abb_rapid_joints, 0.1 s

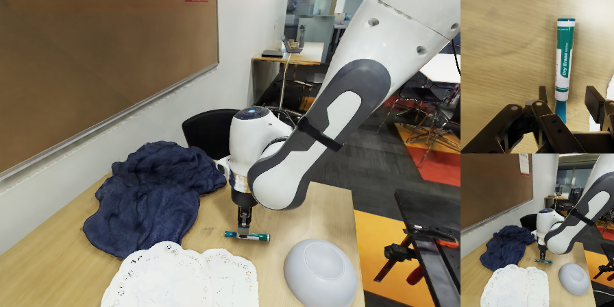R joints -2 46 -3 -110 5 157 -21, 602 -51 47, 0 0 -100, -21 98 0, 45. Camera 513 346 566, 26 -79 -56, -95 -32 1
MoveAbsJ [-1.7,46.4,-3.0,-110.0,5.2,156.6,-21.5], vmax, fine, tool0;
g_MoveTo 44.7;

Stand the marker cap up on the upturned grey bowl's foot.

MoveAbsJ [-1.9,48.7,-2.7,-108.9,5.4,157.9,-21.6], vmax, fine, tool0;
g_MoveTo 44.8;
